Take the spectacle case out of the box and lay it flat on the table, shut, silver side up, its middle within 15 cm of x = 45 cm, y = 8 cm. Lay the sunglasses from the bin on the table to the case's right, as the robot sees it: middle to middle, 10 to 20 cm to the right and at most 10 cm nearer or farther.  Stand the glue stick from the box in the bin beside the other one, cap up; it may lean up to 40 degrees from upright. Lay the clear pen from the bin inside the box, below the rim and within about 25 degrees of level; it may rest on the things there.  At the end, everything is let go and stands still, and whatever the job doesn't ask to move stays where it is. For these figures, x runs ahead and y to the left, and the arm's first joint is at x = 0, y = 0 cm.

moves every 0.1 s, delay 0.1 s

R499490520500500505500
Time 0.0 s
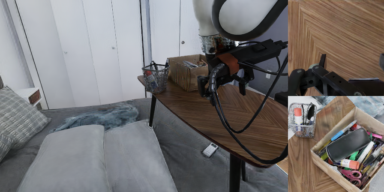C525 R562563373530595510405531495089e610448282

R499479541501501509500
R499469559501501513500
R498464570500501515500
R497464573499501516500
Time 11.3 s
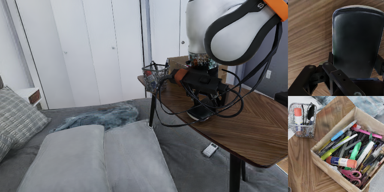C525 R551577385517597516430500571066e606450298

R496504499
R496504499
R496504499
R498503500
R500502501
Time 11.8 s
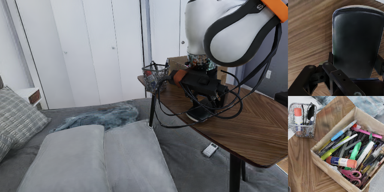C525 R550577385516597516429500570066e606450298

hold
hold
hold
hold
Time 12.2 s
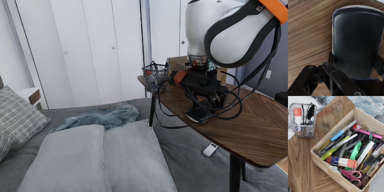C525 R550578385516597516429500571066e606450299

hold
R499499500500500500520
R499499500500500500520
R500499500500500500520
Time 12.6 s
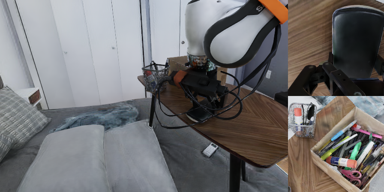C525 R550578385516597516429500571070e606450299

R500499500500501500512
hold
hold
hold
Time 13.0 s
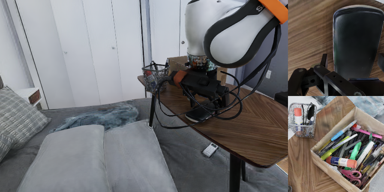C525 R550578385516597516429500570085e606450299

hold
hold
hold
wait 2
R499499499504500494500
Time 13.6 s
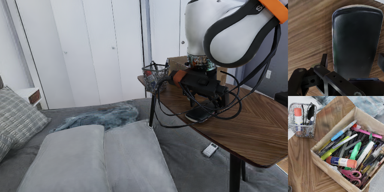C525 R550578385516597516430500571085e606450299

R497498498510500489500
R495497497514500485500
R492498495516500483500
R491499495516500483500
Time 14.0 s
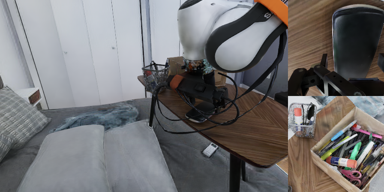C525 R550576385526593526430500571085e605450299

R490500496516500483500
R490501497516500483500
R490502498516500483500
R490503497516500482500
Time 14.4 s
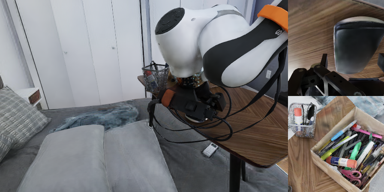C525 R549575384542580542430499571085e601451301

R489504497515500482500
R489506496515500482500
R489507496515500483500
R489508496515500483500
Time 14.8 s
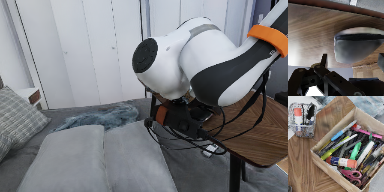C525 R548573383555562555430499571085e595455308

R489508495515500482500
R489509494516500482500
R489509494516500482500
R490510495516500481500
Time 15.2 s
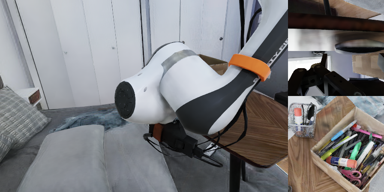C525 R547572381564544564430498571085e587460315

R491510495515500481500
R493511497510500486500
R494511499505500491500
R496508501502500495500
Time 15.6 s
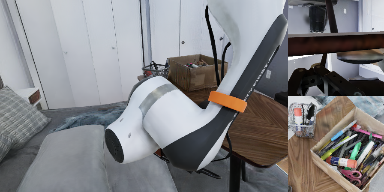C525 R545573379569521569429498571085e576470321

R497504502
R497502502
R497503500
R498504499
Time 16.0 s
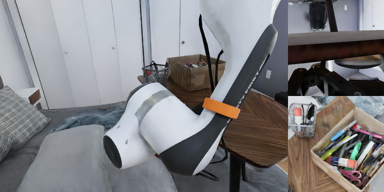C525 R545574380570518569430498571085e574473322

R498504499
R499503500
hold
hold
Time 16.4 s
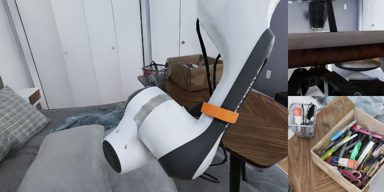C525 R544575379570517570429499571085e572474322

hold
hold
hold
hold
